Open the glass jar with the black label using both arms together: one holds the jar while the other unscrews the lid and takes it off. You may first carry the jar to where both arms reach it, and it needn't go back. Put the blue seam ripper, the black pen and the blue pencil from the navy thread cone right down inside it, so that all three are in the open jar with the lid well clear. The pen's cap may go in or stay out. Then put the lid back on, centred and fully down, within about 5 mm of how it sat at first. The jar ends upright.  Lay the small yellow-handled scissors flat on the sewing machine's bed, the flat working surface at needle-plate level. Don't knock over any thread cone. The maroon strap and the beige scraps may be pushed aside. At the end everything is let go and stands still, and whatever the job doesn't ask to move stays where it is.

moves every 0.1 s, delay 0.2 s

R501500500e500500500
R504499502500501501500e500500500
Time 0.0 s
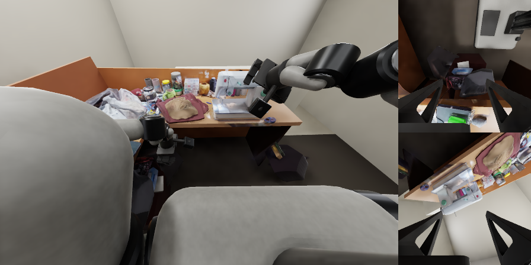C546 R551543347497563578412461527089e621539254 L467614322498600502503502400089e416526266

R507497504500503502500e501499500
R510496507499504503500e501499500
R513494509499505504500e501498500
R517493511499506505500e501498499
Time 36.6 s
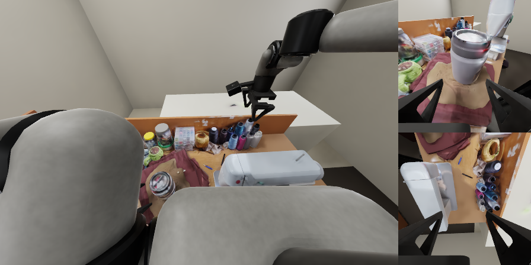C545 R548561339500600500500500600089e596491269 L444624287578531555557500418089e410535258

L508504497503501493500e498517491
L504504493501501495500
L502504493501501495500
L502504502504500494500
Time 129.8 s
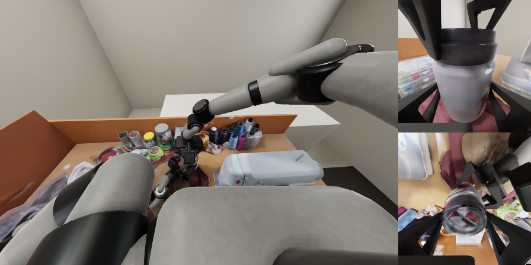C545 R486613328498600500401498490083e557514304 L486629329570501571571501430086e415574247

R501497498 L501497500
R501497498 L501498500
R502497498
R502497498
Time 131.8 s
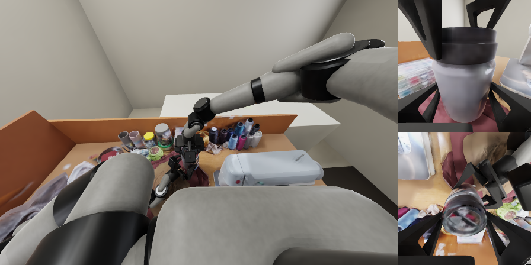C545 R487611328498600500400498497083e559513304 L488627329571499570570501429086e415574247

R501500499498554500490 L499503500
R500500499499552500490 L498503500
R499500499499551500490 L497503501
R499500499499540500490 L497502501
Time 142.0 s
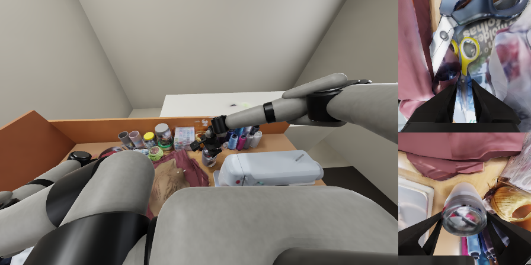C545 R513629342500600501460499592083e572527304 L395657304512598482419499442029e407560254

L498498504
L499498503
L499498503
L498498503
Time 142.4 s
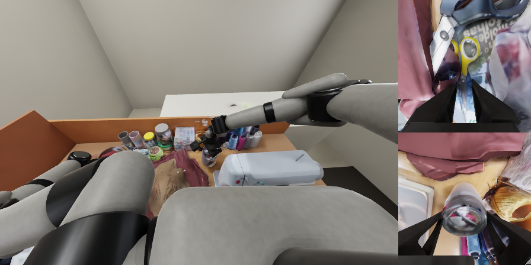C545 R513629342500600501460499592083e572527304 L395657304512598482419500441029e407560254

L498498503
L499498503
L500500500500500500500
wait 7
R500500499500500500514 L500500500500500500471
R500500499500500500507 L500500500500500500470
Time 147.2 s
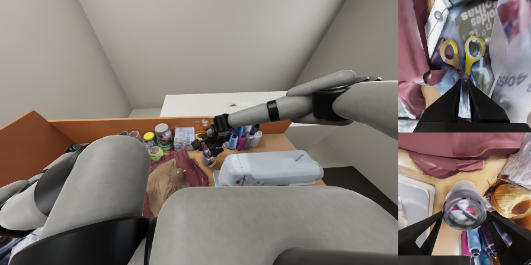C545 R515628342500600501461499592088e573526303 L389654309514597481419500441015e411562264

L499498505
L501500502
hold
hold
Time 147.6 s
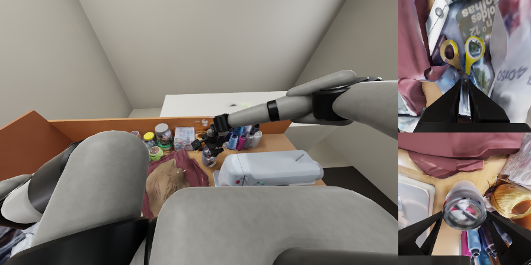C545 R515628342500600501461499592088e573526303 L388654310514597481419500441015e412560267

R503486502 L500476501
R506472504 L500452501
R506464506 L497438503
R501463508 L498438504499500504490
R497465506 L514456509499494503490
R496467506 L522472514501487503490
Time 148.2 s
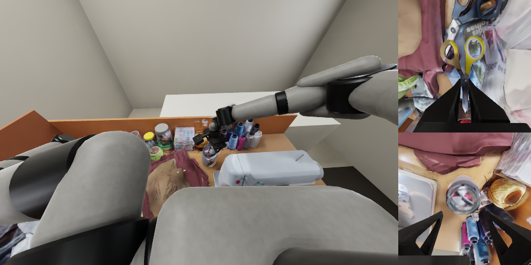C545 R517619344501600502461499592088e576520301 L390640310516597481420502441015e406546263

R497478504 L517486509501490501490
R497480503 L518492508500491501490
R498479501 L524496511499487502490
R497476503 L531495514500488500490
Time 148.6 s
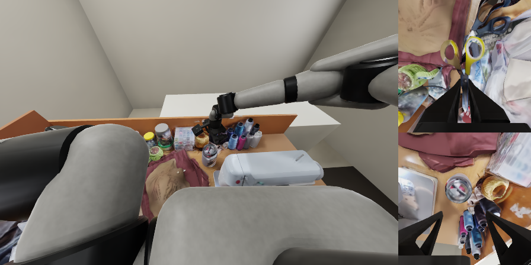C545 R516607347501600503461498592088e576512299 L399627315517597484428501430015e405530260

R496475504 L530496514501488501490
R497476502 L529497513500487502490
R497476503 L531497513500488500490
R497476504 L531497513500488500490
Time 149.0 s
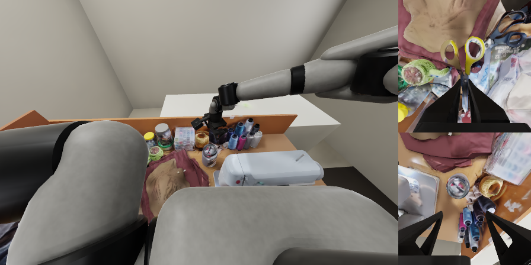C545 R516598349501600502461498592088e576508297 L410627321518598488443500418015e406526259

R497479503 L529499511500489501490
R497481502 L526498510500491500490
R498484502 L521498508499492500490
R499490501 L513499504499496500490
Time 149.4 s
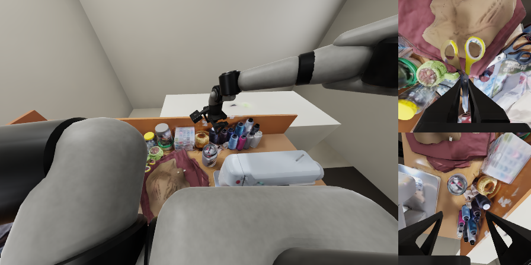C545 R515590350501600502461498592088e576504296 L421626326518598492458500409015e406525259

R499490501 L507500500
R498489501 L502500498
R498487502 L501500498
R499489501 L501500498
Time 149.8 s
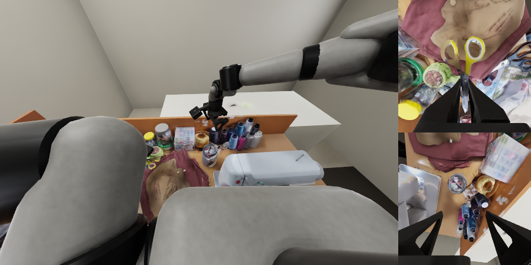C545 R515586351501600502461499592088e576502295 L425626328519598493462500407015e406525259

R499492501
R499492501
R498492500
R498492500
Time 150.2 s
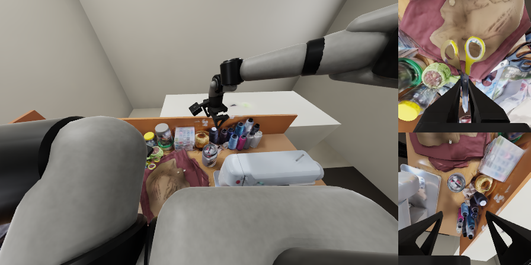C545 R515582352501600502461498592088e575501294 L425626327518598492463500407015e406525259

R498493500
R499495500
R499497499
R499498499
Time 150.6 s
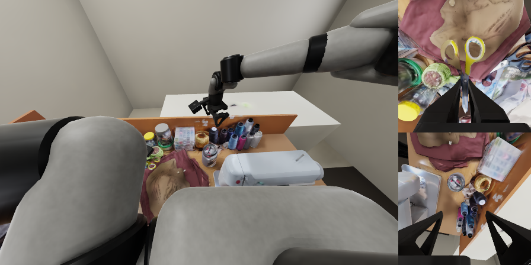C545 R514580352501600502461498592088e575500294 L426626327519598492463499407015e406525259

R499498499
R498498499
R498498499
R499498499
R499499499
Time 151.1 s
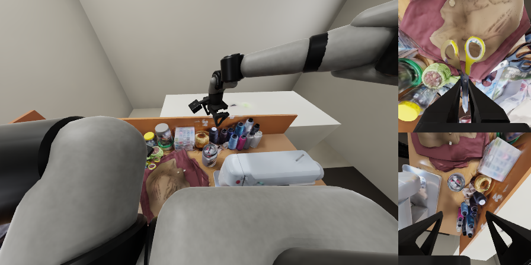C545 R514580353500600502461499592088e575500294 L426626327519598492463499407015e406525259

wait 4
B495500500
B490500500
B485500500
B482500500
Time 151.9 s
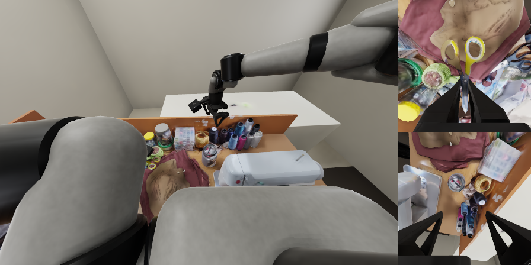C545 R514580352500600501461499592088e575500294 L426626327519598492463499407015e406525259

B481500500
B481500501
B481500500
B481501500
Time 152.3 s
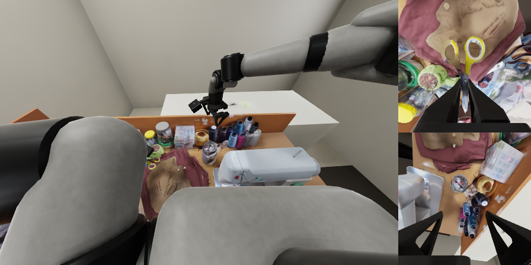C546 R516588354500600501460499592088e578508296 L428635328519598492464500407015e409533260

B481501500
B481501500
B481501500
B481501500
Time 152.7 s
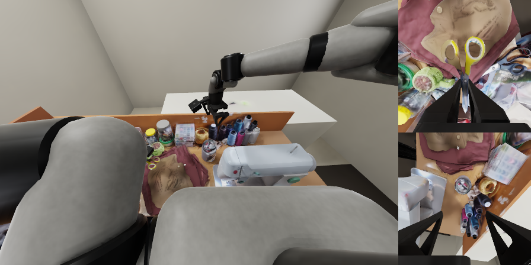C546 R517586354500600501460499592088e579506295 L429632328519598492463500407015e410531259

B481501500
B481501500
B481501500
B481501500
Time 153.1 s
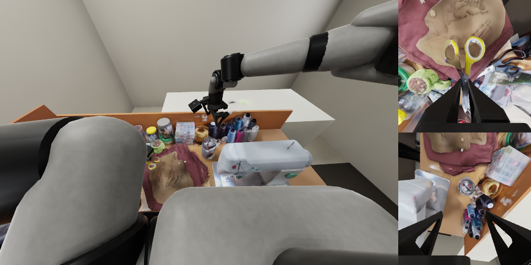C546 R515580353500600501460499592088e577500294 L427627327519598492463500407015e408526258

B481501500
B481501500
B482501500
B482501500
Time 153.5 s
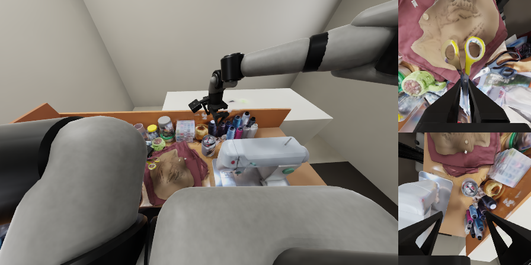C546 R512584352500600501459499591088e574504294 L424631325519598492464500407015e406529257

B482501500
B481501500
B481501500
B481501500
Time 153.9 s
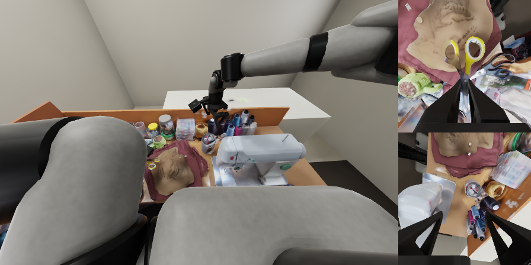C546 R515584353500600501461499592088e576504294 L426631327519598492463499407015e407530259

B481501500
B481501500
B481501500
B481501500
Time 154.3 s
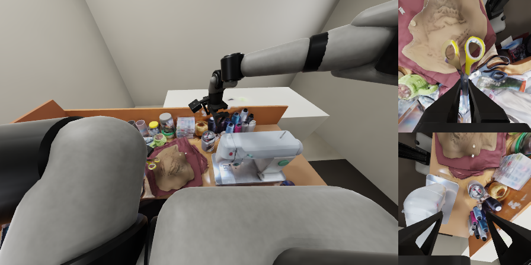C546 R517582351500600501460499592088e579502293 L429629325519598492464499407015e410528256

B481501500
B481501500
B481501500
B481501500
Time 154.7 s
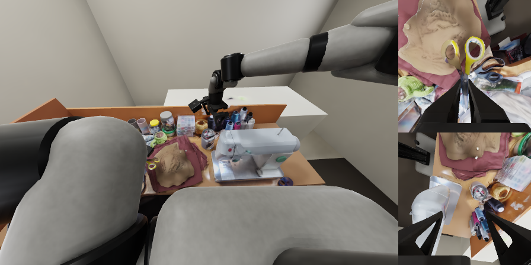C546 R517585353500600501460499592088e579504295 L429631327519598492464499407015e411530258

B486501500
B491501500
hold
hold
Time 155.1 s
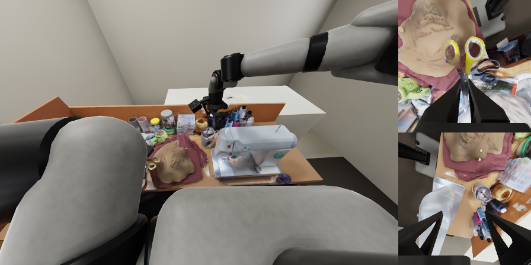C546 R518586351500600501459499591088e580506293 L430633324519598492464499407015e412532255

hold
hold
L515500498502498497490
L530501495504497494490
L539502494504497493490
